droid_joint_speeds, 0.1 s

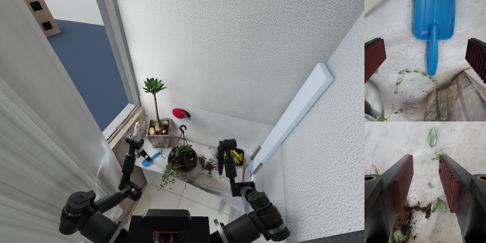R joints -65 85 112 -109 4 138 105, 429 -360 62, -6 -16 -99, -98 19 2, 29. L joints 29 110 -106 -86 10 124 -156, 527 252 110, 19 -13 -97, 71 70 5, 83. Camera -128 -46 1254, 68 0 -73, 1 -100 1

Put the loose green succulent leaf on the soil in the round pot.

[-0.01, 0.01, 0.02, -0.01, -0.01, -0.01, -0.06, 0.65, 0.00, 0.00, 0.00, 0.00, 0.00, 0.00, 0.00, 0.00]
